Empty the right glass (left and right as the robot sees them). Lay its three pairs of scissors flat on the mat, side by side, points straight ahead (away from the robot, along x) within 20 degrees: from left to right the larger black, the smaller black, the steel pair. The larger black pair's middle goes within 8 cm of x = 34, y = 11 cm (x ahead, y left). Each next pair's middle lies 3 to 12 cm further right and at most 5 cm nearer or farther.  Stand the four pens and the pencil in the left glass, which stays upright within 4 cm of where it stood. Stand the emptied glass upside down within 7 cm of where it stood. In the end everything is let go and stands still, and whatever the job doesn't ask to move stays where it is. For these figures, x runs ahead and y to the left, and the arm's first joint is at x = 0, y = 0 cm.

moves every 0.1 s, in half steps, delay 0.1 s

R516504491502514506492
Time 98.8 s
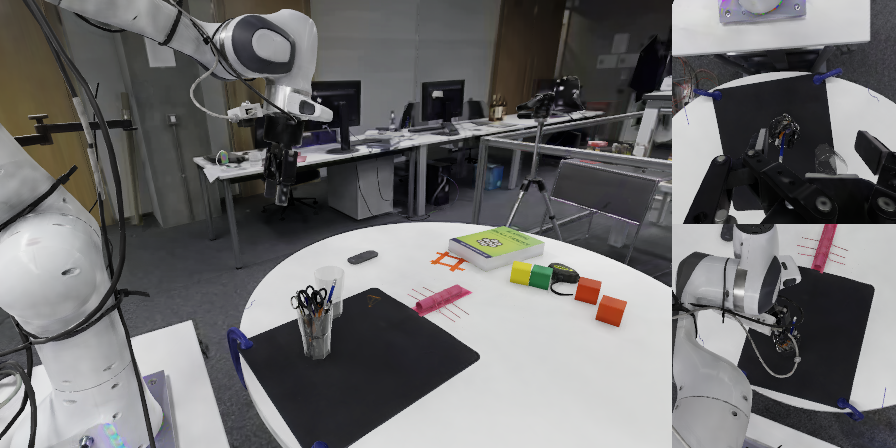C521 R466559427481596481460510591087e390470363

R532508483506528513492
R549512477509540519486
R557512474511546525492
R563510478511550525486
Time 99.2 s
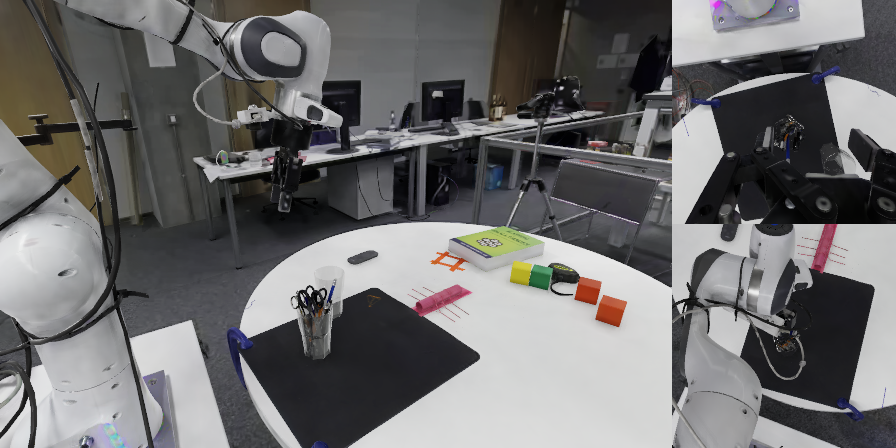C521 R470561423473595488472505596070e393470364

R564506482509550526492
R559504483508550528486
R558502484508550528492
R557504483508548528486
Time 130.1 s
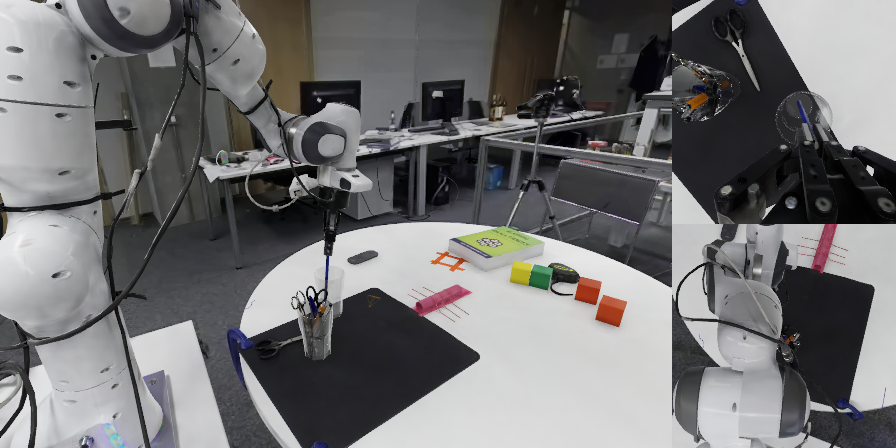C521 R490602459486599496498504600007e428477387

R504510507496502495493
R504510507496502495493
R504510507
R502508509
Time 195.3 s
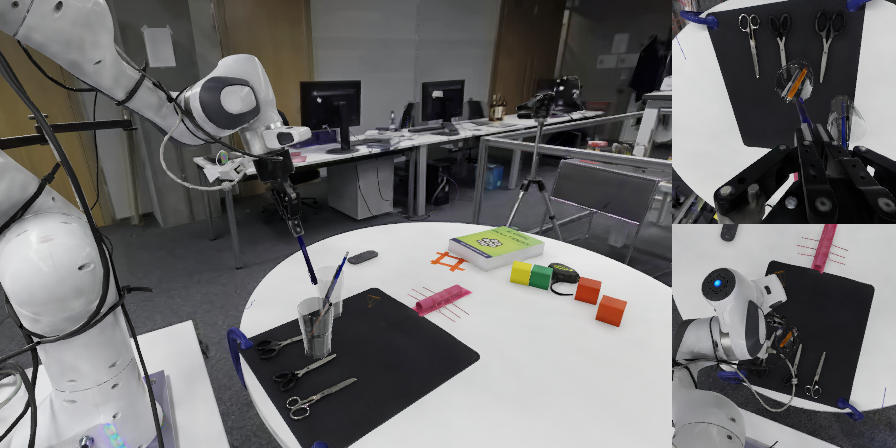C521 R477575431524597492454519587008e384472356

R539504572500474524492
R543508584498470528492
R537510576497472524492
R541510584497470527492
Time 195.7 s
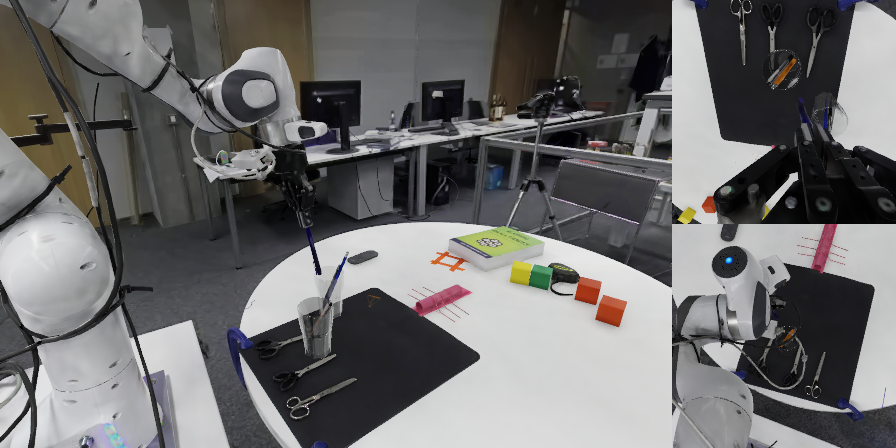C521 R481574439516599495443514581008e391470361

R543512590497468527492
R537510576498474523492
R541514578497474524492
R542518580497472524492
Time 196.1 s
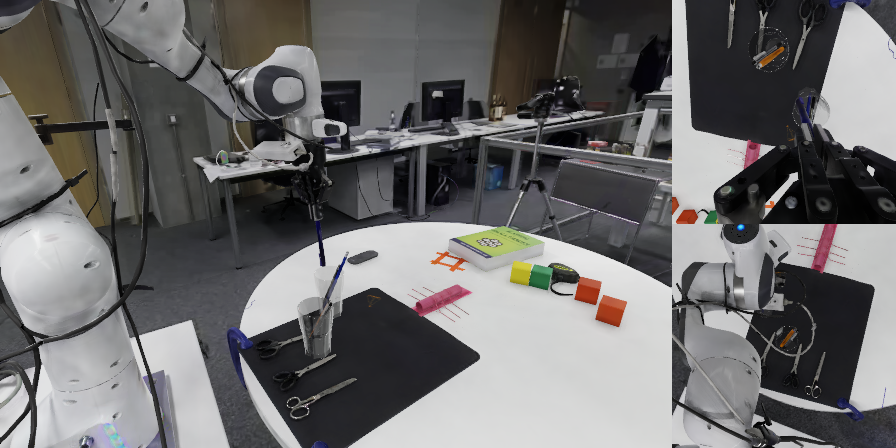C521 R487574450505600496430506571008e405470371

R538530575497472524492
R537542571499476520492
R527566550496484514492
R517582532497490508492
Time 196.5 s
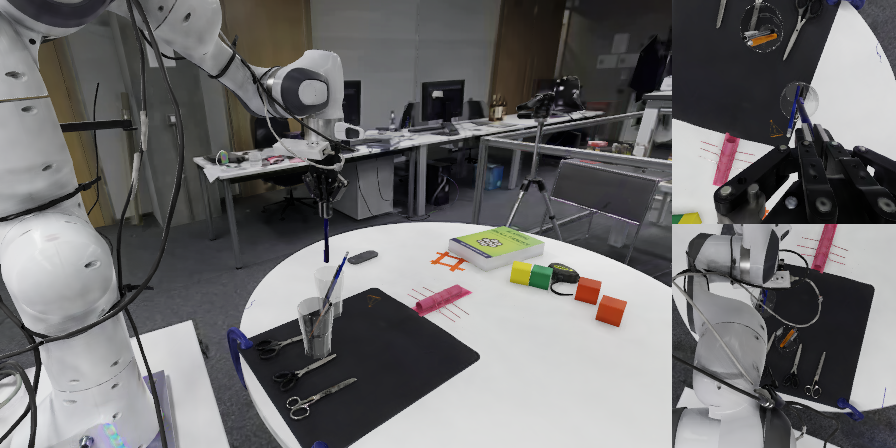C521 R491578459495600496422499563008e414472380

R509594513498494504492
R507600508
R504596502
R502592496
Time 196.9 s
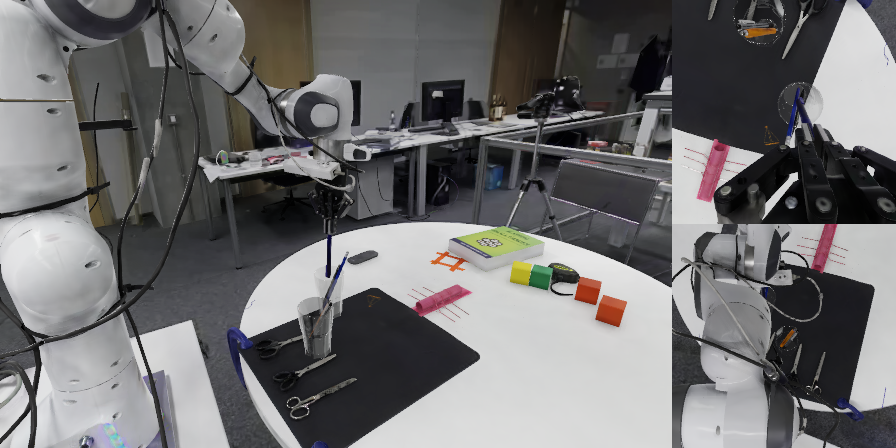C521 R492591459492600494421498561008e421474385

R502584496
R502574496
R500564497
R502554499
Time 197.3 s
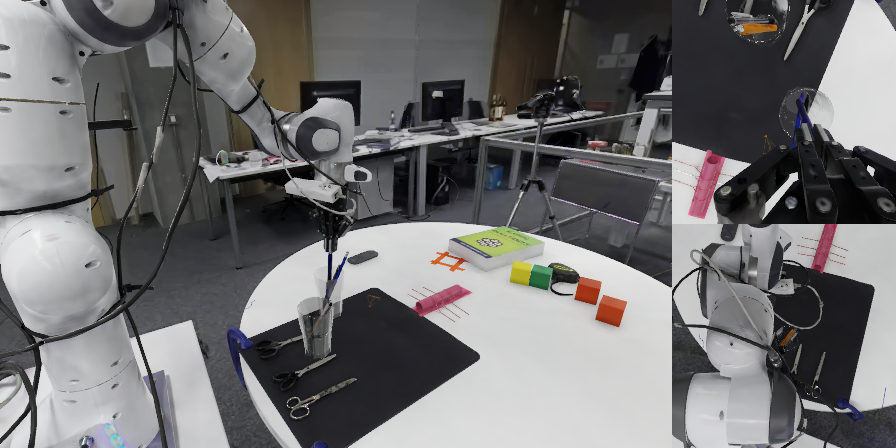C521 R492601458492599494421498561008e424476388

R501538502
R501534502
R501530502
R501532502
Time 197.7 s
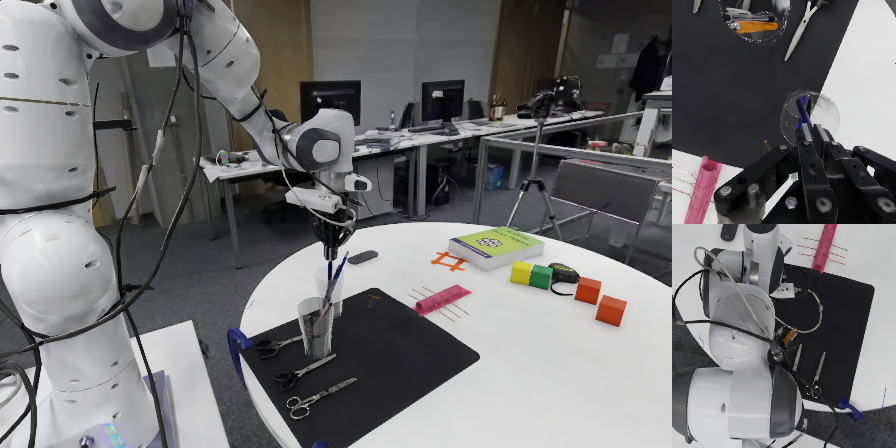C521 R492605457492599494421497561008e425477389

R500532503
R500534503
R500534503
R500528503
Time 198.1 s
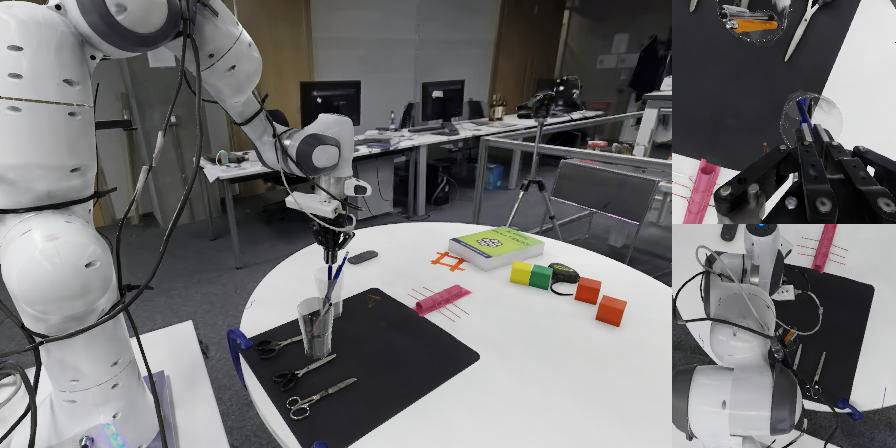C521 R491608457492599494421497561008e426477390

R500522503
R501518504
R501514504
R500512503
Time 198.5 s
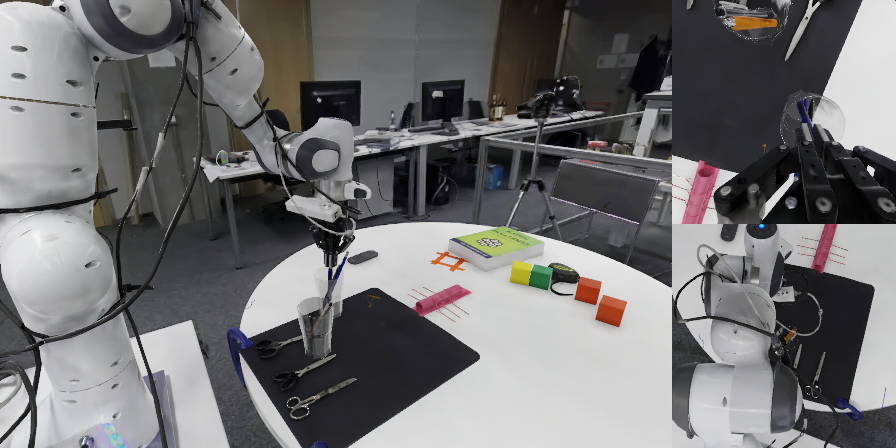C521 R492610457493600495421497561008e427478390

R500508500
R500504500
hold
hold
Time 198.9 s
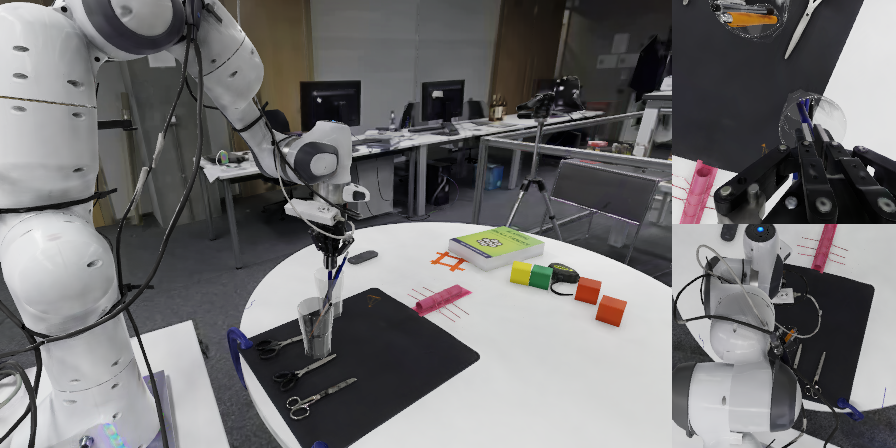C521 R491611457494600495420498561008e427478391

hold
R502498499500500500516
R502498499500500500516
R502498499500500500516
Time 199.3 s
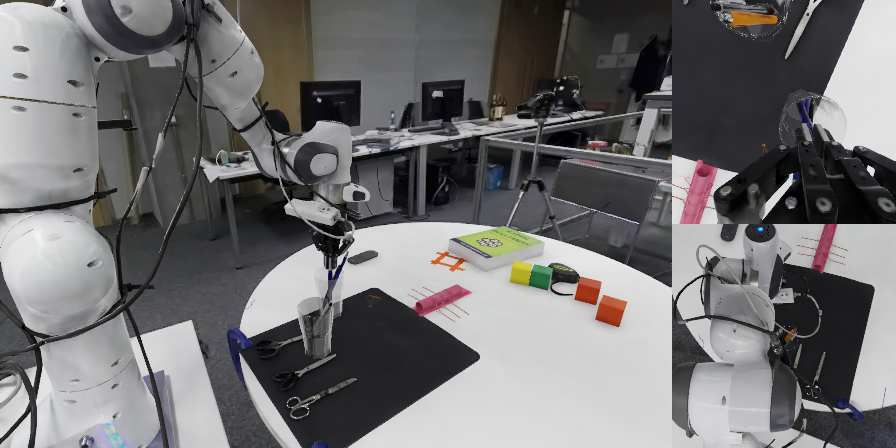C521 R491611457494600495420498561016e427478391

R500498500500500500507
R500498500
hold
hold
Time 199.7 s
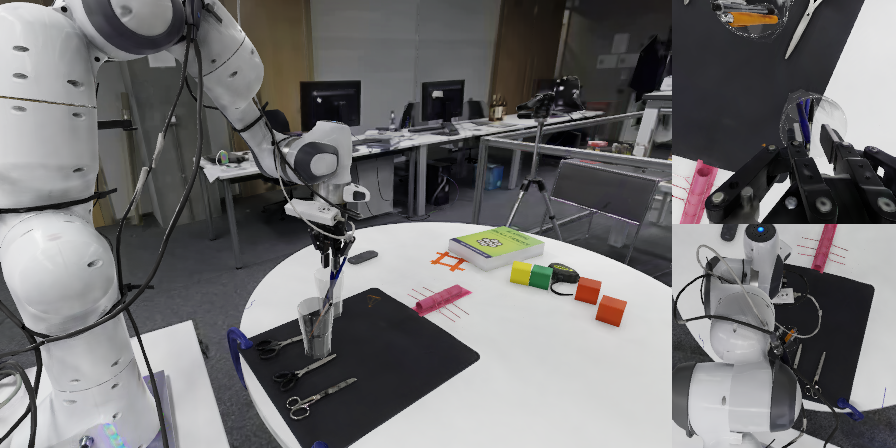C521 R491611457494600495420498561024e427478391

hold
hold
hold
hold
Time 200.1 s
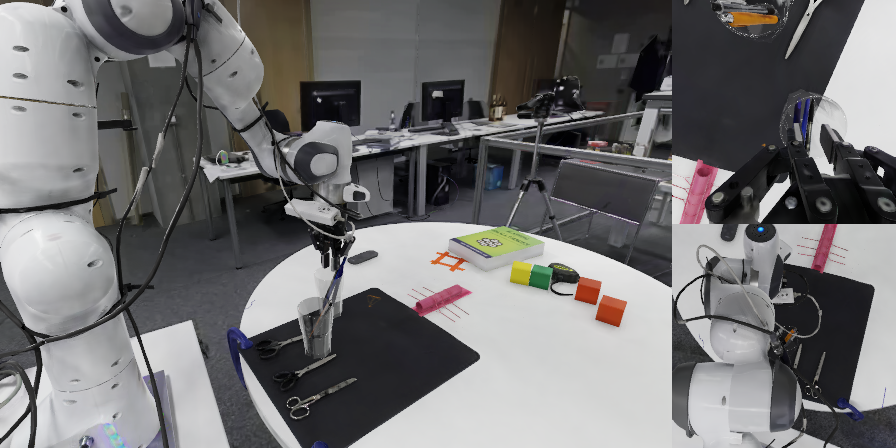C521 R491611457494600495420498561024e426478390

R503470500
R505440503
R508436472501490507500
R506444439505480515500
R505462429504480517500
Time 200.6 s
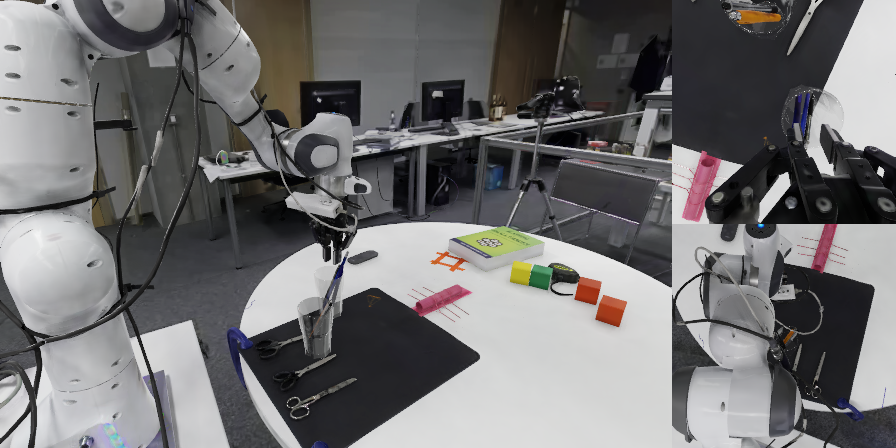C521 R493604456493600496418497557024e425476388

R503476415508478522500
R497484410508476525500
R492486423508478522500
R492484420508476522500
